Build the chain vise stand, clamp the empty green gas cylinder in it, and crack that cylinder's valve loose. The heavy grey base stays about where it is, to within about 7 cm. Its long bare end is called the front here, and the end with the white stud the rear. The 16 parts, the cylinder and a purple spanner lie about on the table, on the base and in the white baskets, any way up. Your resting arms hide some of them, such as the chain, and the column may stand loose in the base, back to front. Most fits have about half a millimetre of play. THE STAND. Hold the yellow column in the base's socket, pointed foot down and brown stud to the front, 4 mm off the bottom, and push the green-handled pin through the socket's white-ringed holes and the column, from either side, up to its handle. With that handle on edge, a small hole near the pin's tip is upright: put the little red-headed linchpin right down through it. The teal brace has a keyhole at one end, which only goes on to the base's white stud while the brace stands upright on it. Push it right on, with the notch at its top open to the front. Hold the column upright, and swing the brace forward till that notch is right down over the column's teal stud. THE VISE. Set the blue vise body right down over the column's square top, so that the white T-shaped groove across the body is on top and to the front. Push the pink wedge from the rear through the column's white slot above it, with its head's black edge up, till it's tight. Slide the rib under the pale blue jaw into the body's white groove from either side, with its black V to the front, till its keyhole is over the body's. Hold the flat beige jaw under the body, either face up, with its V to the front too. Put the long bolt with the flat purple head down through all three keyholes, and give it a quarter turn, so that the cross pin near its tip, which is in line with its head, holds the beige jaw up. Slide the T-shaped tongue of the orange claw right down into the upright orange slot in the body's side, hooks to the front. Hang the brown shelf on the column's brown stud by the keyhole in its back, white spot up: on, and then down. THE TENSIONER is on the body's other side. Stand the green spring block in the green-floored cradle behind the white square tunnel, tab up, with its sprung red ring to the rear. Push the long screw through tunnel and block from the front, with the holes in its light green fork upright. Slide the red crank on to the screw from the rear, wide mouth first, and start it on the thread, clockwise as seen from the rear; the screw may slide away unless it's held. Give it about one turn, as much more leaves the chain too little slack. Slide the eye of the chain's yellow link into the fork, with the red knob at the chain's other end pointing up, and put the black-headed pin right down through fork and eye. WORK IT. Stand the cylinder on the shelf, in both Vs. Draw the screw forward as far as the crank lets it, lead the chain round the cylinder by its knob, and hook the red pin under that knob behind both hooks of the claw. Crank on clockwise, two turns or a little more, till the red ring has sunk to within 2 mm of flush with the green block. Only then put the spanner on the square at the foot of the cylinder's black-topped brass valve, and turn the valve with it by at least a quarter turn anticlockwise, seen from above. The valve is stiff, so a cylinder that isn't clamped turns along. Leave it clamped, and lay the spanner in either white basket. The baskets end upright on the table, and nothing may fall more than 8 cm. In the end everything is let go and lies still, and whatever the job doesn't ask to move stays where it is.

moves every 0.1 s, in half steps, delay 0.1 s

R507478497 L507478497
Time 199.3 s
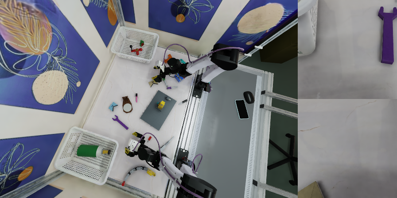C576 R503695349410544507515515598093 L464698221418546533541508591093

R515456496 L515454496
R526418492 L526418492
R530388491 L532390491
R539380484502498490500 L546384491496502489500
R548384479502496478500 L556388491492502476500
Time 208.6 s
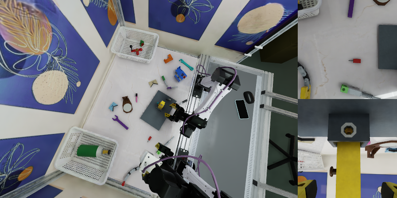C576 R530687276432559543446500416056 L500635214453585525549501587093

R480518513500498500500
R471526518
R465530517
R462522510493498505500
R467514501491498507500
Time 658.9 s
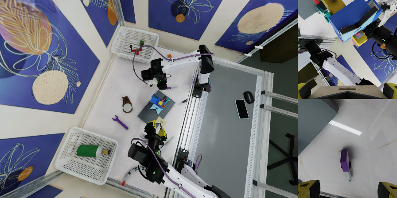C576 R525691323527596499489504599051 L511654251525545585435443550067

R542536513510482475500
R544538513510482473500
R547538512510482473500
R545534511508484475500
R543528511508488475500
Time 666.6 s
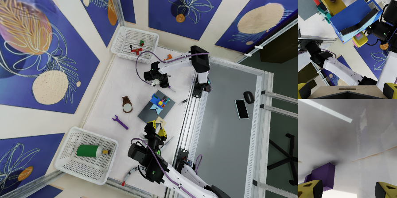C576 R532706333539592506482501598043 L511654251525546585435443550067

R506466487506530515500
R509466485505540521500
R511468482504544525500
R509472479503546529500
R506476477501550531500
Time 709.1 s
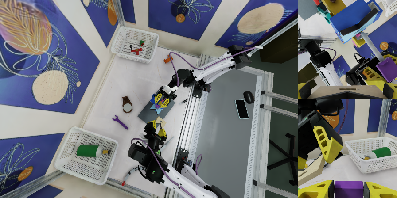C576 R510643274440496420420498560025 L511654251525546585435443550067

R502540502
R502534502
R502532502
R502534502
R502534502
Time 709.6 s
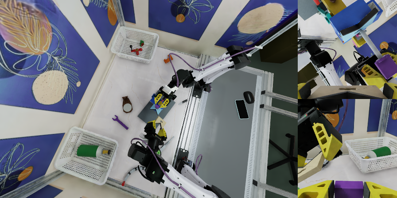C576 R509644274440495420420498560025 L511654251525546585435443550067

R502530502
R500522500
R500508500
hold
hold
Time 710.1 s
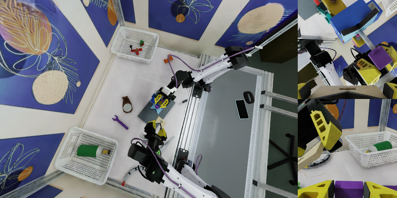C576 R510648274440498420420500560025 L511654251525546585435443550067

R500500500505498497490
R500500500509500493490
R498500500514500490490
R498496500516500488490
R500496500519500485490
R504496501521500485490
R506496501521502483490
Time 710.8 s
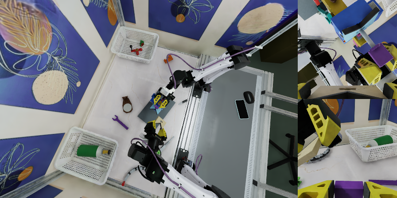C576 R509649274440506420420500560025 L511654251525546585435443550067

R506496503521502483490
R506496503523502483490
R505496505523504483490
R507496505523504485490
R505496507523504485490
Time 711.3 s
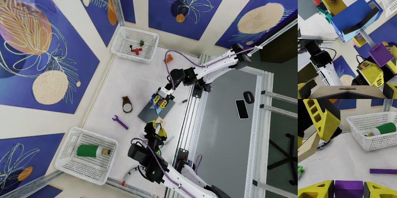C576 R508649273443519420419501559025 L511654251525546585435443550067

R505496509523506485490
R505496509523506483490
R505496507523506485490
R505496507523506485490
R503498505523504485490
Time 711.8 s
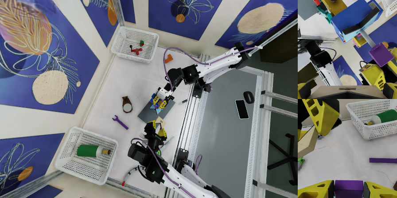C576 R508649274444531423419501559025 L511654251525546585435443550067

R503498505523504483490
R503498505523504483490
R503498505523504485490
R503498507523504485490
R503498507525504486490
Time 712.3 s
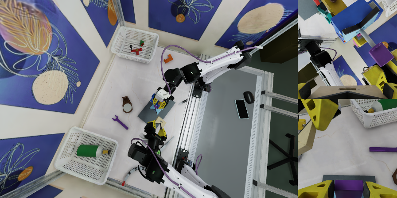C576 R508649273447543427420501559025 L511654251525546585435443550067

R505498507518504489490
R505498507513504492490
R505496507511504496490
R505496507509504495490
R505496507509504497490
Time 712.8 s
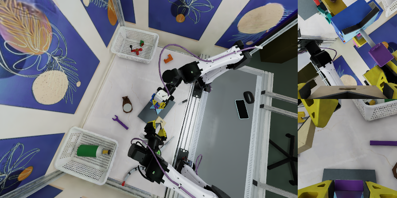C576 R508649273449550430420501559025 L511654251525546585435443550067

R505496507509504497490
R505496507507502497490
R503498507
R501498504
hold
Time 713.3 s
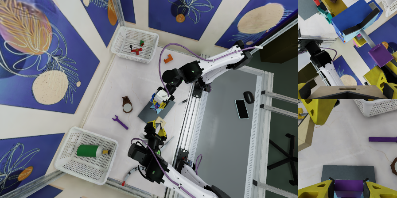C576 R509649274449553432420501560025 L511654251525546585435443550067

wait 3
R502500500497500504490
R502500502493502505490
R503502505491502507490
R505502507489502508490
R507504505487502506490
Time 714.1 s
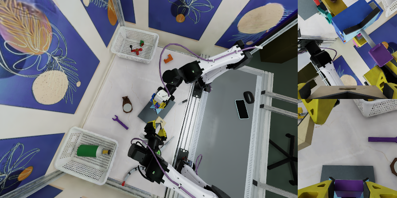C576 R509649274448552432420500560025 L511654251525546585435443550067

R505508507487502506490
R505514505489502502490
R503518505489500502490
R502514502491500503490
R502514502491500503490
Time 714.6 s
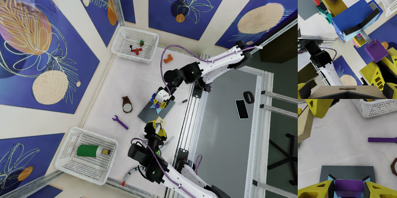C576 R509652275447550431421500561025 L511654251525546585435443550067

R504508503491500503490
R504504503491500503490
R504500503491500503490
R504498503491500503490
R504498503491500503490
